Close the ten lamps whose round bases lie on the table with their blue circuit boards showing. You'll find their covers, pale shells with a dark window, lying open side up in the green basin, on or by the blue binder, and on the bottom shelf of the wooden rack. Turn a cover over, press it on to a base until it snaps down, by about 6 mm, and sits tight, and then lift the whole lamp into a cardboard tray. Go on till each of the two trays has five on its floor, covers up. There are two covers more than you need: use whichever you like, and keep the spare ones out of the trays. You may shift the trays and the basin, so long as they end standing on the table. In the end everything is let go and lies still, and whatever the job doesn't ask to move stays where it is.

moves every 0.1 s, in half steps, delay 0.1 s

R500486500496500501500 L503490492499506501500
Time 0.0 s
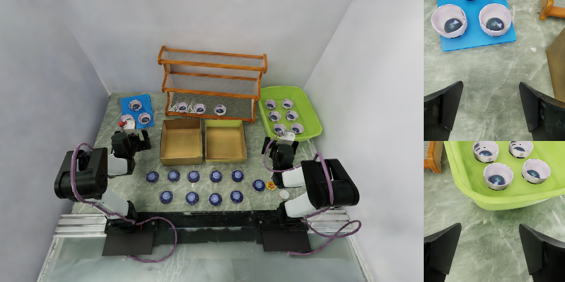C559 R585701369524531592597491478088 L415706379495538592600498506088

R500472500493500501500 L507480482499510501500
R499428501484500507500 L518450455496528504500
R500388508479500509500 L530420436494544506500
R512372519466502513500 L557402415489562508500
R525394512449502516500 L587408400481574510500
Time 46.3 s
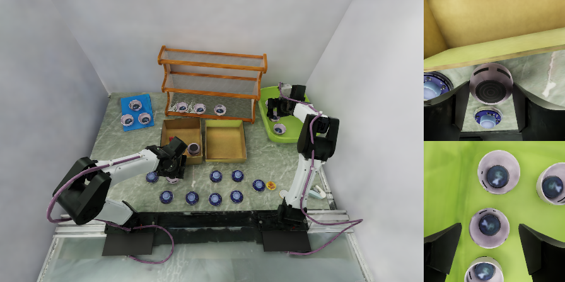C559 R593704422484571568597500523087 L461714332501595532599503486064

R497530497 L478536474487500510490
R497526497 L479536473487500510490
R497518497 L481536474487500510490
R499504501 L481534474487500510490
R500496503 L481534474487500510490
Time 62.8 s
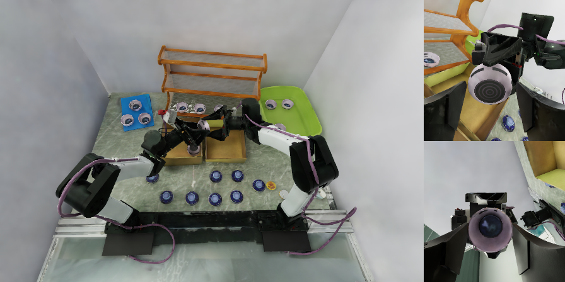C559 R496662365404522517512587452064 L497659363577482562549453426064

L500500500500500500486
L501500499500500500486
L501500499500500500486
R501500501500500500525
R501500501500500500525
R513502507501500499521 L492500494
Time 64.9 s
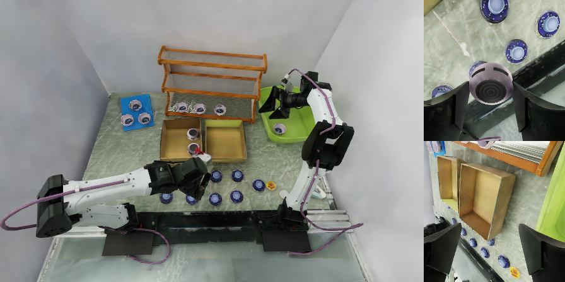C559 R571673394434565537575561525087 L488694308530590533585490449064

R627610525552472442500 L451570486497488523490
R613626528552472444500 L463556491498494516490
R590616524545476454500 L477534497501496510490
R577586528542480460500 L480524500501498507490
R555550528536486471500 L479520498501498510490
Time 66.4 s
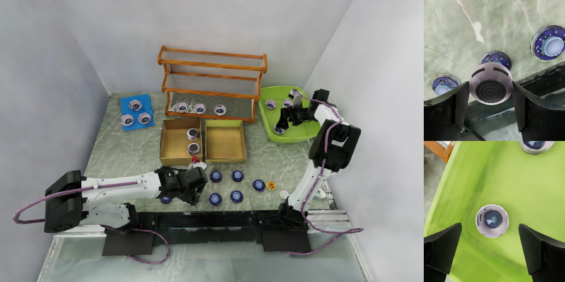C559 R596697399454572552584515553087 L481704306519593533588498453064

R494498500
R494498500
R494498500
R494498500
R494498500
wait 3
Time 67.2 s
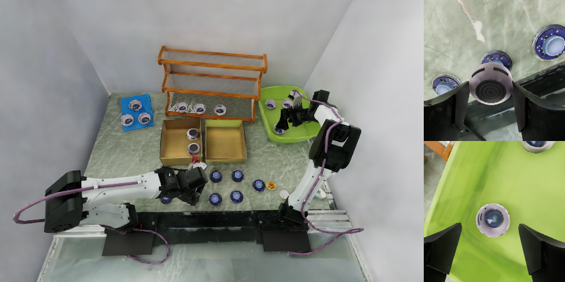C559 R595696399453571552583515553087 L481704306519593533588498453064

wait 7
R500506500 L506502500
R500512500 L508504500
R500526503 L517512503
R500538506 L527520505499502499490
R497546508 L530530505
R497550508 L530532505497502500490
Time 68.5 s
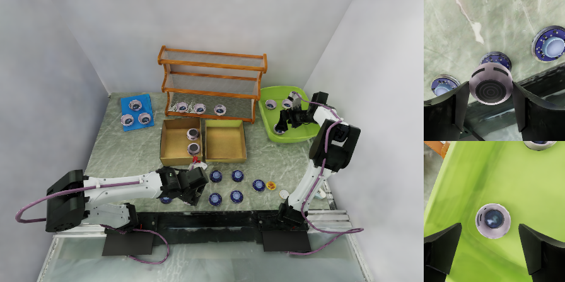C559 R595700399453571552583515553087 L482706307518593532588499453064

R498542510 L524530502496502501490
R497530511 L516532499496502504490
R497520511 L510532496494502506490
R496516510 L507530496494502506490
R496514507 L503530494493502507490
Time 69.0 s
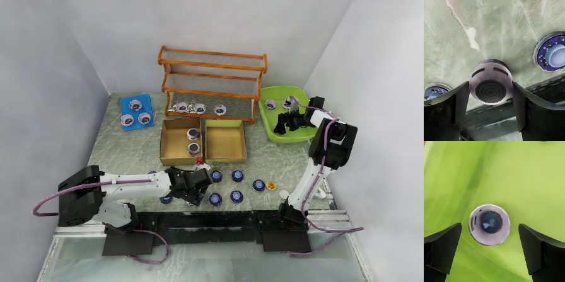C559 R595706400453571553583515554087 L484712307515594531588501453064

R494512506 L497532491493502510490
R494510503 L490532490491502511490
R494508503 L483534486491502514490
R493508501 L479530484493502513490
R493508501 L475530483491502514490
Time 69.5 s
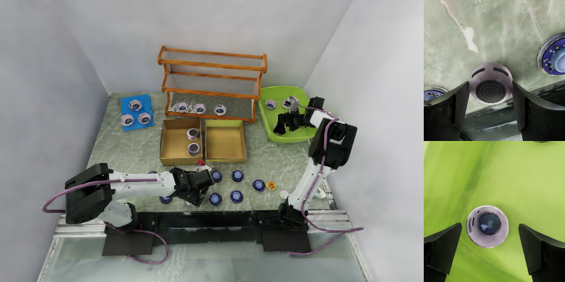C559 R595707400453571553583514554087 L483714307513595529588503453064

R493508501 L475530483491502514490
R496506501 L475530483491502514490
L476530484491502514490
L476530484491502514490
R503500500 L476530484491502514490
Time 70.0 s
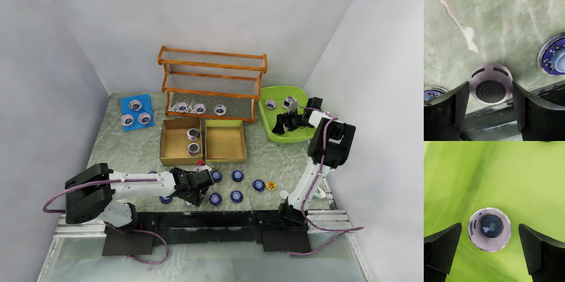C559 R594708400453571552583516553087 L483714307513595529588503453064

R503500500 L476530484491502514490
L476530484491502514490
L476530484491502514490
L475530483491502514490
L476530484491502514490
L476530484491502514490
R503500500500500497463 L480522485494502511490
R503498500500500497463 L485512490496502507490
R503498500500500497473 L489484500499504499490
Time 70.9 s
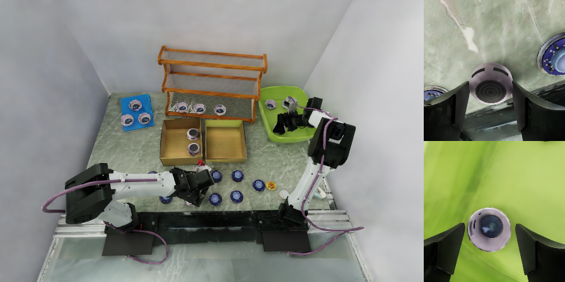C559 R594708400453571553583516553065 L483714307513595529588503453064

R503498500501500499486 L493456510504506490490
R503496500501500499486 L487420538509520486490
R503496500501500499486 L483396566512532486490
R503482500 L470390601513548496490
R503468500 L468390620511564506490
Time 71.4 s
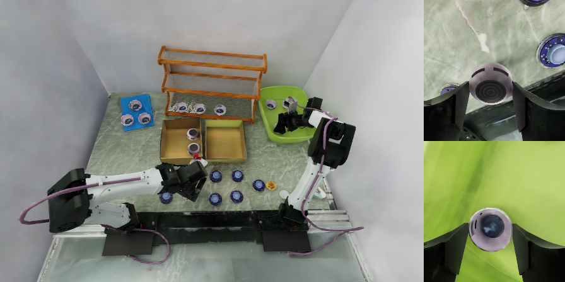C559 R594708400453571553583516553065 L480701315522592534585499447064

R503430500499500501490 L465398628511576512490
R501394499497500503490 L461406629511586517490
R500344503493502507490 L463434629508590520490
R501308504493504513490 L469456632508592520490
R487296493485506520490 L482490640507592519490
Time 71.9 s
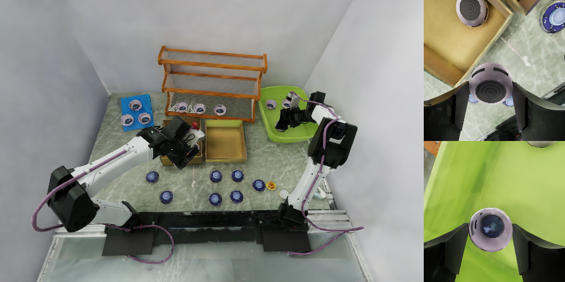C559 R596695403453572550583518552065 L471684344526591533560511421064

R472306474475508526490 L490512645508592514490
R429356446465508533490 L500522636508584511490
R395410429457508542490 L503522625510578507490
R349472412450508546490 L510510591508562503490
R319482413452508543490 L514502567507548499490
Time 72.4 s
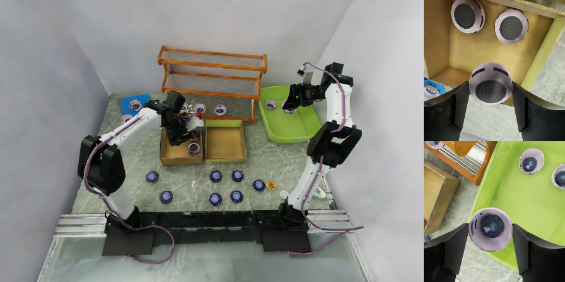C559 R584670398447573542583535543065 L466689372528593524519519404064

R319474419465510539490 L515496538504534496490
R334452434478512535490 L515496522500524494490
R381444462492514527490 L514496512499514493490
R417448483497512523490 L514496509499510493490
R455460496501510518490 L513498507497506491490
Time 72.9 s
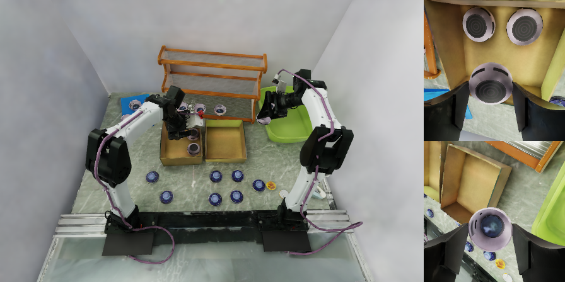C559 R559669387439572532579552533065 L466689375529593523509521403064

R475470499501506516490 L513498507497506491490
R486472497503504511490 L513498507497504491490
R487466498504502510490 L511498506499504493490
R486466497507500510490 L508498503
R487466496507500510490 L506498500
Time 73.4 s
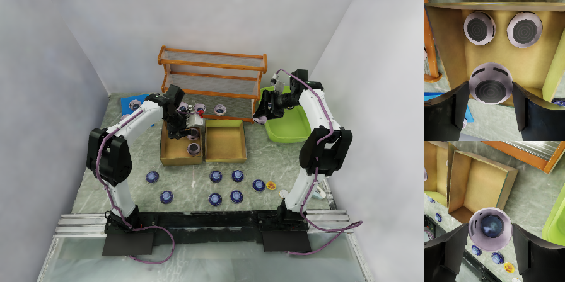C559 R557669388438571533578555529065 L468689375532592521508520402064

R489468497507498507490
R492474497506498506490
R496488499
hold
hold
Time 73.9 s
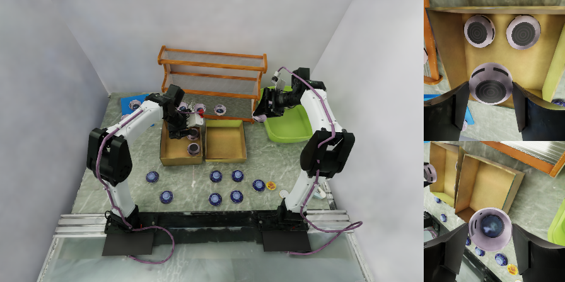C559 R556665387435568534576557531065 L468689375533592521507520402064

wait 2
L499508501497498503490
L497518503
L497542503490498507490
L496564501486498508490
L496588501481498510490
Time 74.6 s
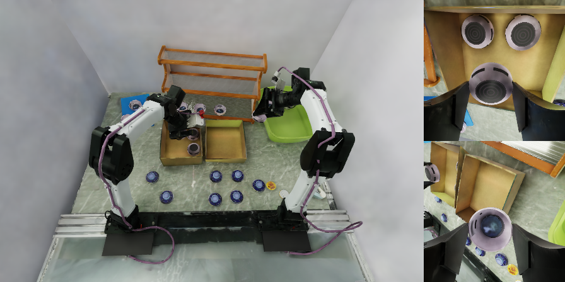C559 R556665387435568534576557531065 L468693375531593517507516401064

L496600501480498511490
L501590504484498507490
L506576506489498503490
L513550507494498497490
L518530507497498491490
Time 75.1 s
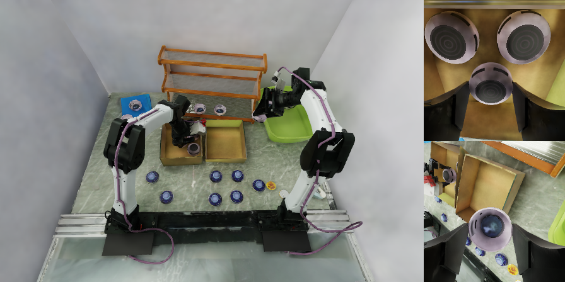C559 R556665387435568534576557531065 L468711375526596504507503400064

L520516506499498490490
L520508503499498490490
L516506502500498492490
L513502502499498493490
L510502502500498494490
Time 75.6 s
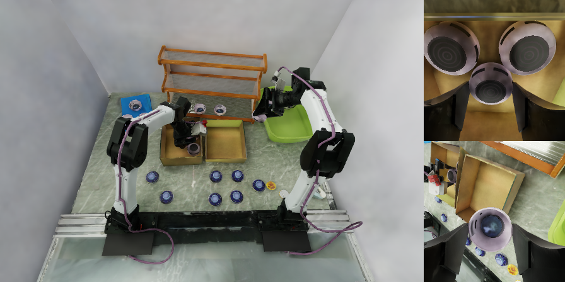C559 R556665387435568535576556532065 L470712376530595504506502400064

L507502499
L506502500
L506502500
L504502499
hold
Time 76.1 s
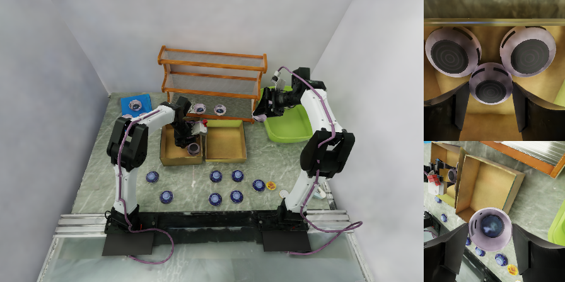C559 R556665387435568535576556532065 L471712376531595504506503400064

L500502497
L499504496
L499504496
L499504496
L499504496
L499502496
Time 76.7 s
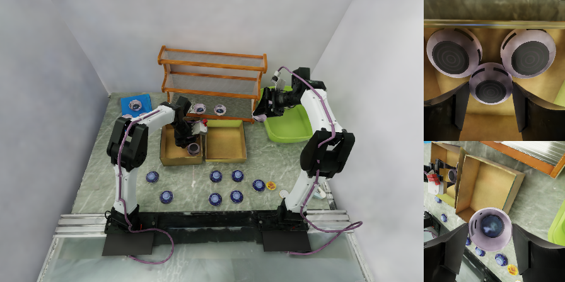C559 R556665387435568535576556532065 L471713376532595505507502400064

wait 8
L500502500
L500504500
L500508500499500501490
L500510500
R489498497496502504490 L500512500499500501514
R479498493491502508490 L500512500499500501510
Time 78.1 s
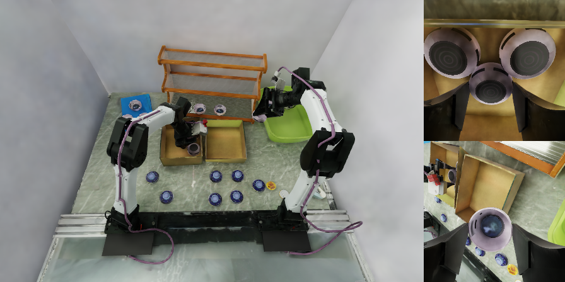C559 R556665387436568535576557531065 L471713375532595504507502400070

R452496482481506518490 L500504500499500501509
R426494472471508528490 L500494500500500500500
R395492460461510537490 L500466500506500497500
R376492452454512547490 L500438500511500495500
R372488448449516551490 L504400496517496483500
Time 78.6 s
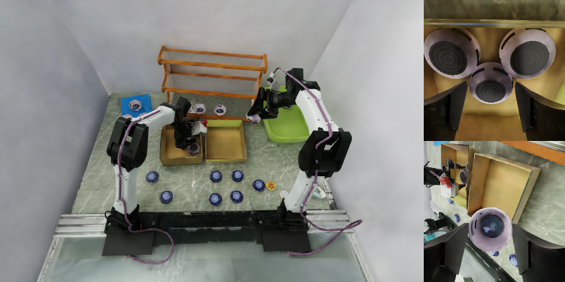C559 R545667384430566527571568518065 L471712375532595505507502400074

R371476449452518554490 L507366493523490472500
R374462452454520556490 L516354482521478449500
R372450454458520557490 L522360474516468430500
R372444456461520557490 L532380467506460411513
R374444458459520559490 L542390468502458398513
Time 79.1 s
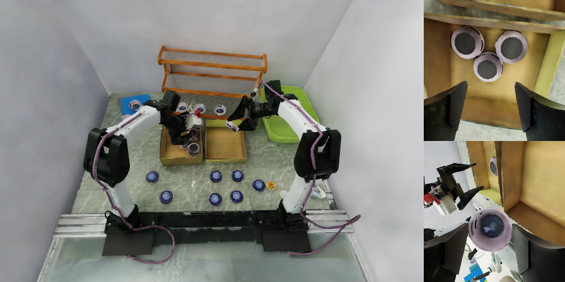C559 R522669374417552517550585485065 L472691369554582519523508403077

R378444459459518559490 L553390471502456390510
R382442464459518559490 L559380474505456384500
R397440471466516552490 L560366479511454381500
R413438476474514548490 L558350486514454379500
R444438485485512536490 L555342494516454382500
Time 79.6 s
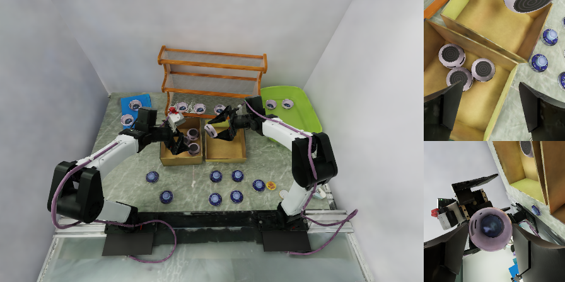C559 R499668366406532514523586454065 L479679358583537541551479417087

R466446491494510528490 L553340491515452380500
R487456496500508517490 L554350495515456391500
R496466496504506513490 L555358503517458403500
R499474493505504509490 L546372519518466424500
R500480489506502506490 L532392536519472445500
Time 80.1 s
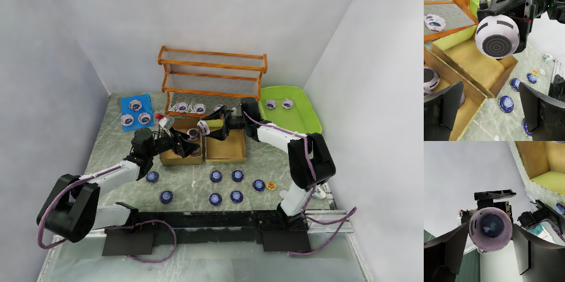C559 R496664367405525517514586451065 L490667354583501555550456425087

R500482486504500504490 L512420544516478465500
R500484486504500504490 L503444538513482479500
R500484489506500503490 L499448531513486485500
R499486490506500503490 L501450524514488486500
R499492496 L501452521514490489500
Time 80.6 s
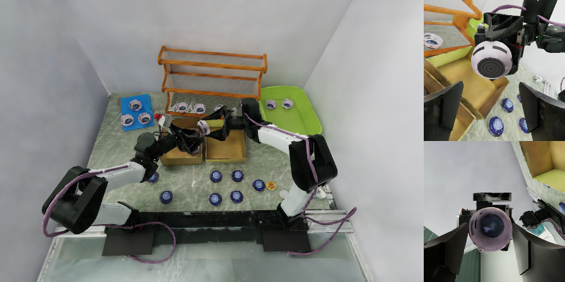C559 R496662366404523517513587452065 L491663357579493561550451428087

L502454520513490490500
R500506503 L501458518513492490500
R500506503 L501458518513492490500
R501506501 L500462517513492493500
R501506501 L501474513509494495500
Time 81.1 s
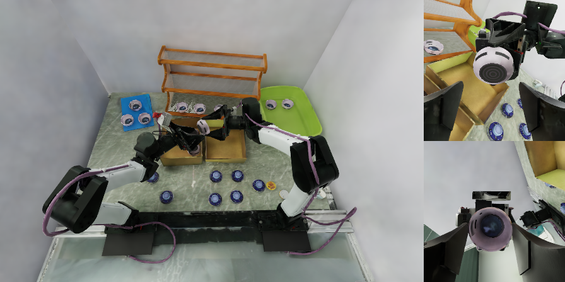C559 R496661366404522518512588453065 L492659359577487562550453428087

R500506500 L500486506504496499500
R500506500 L500496503
R501506501
R500506500 L500504500
R500506500 L500506497
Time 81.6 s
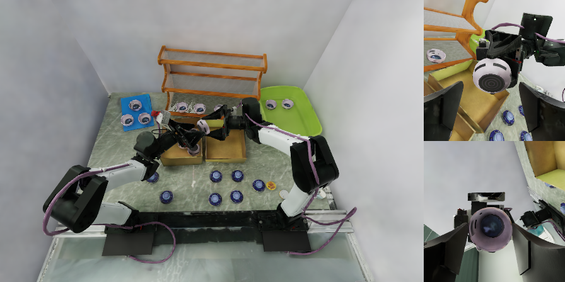C559 R496661366404523518512588453065 L492657360576485564551453428087

R500506500 L500506497
R500506500 L500506497
R500506500 L501504499
R501504501 L501504499
R500504500
R500504500
R500504500
R500504500
